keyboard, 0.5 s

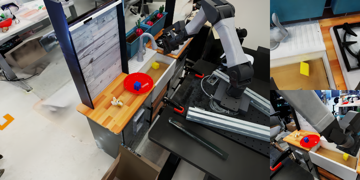R 221 717 1012, -51 71 49, 69 0 72, 48. Camera 880, 0 74 68, 100 0 0

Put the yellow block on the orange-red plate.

-
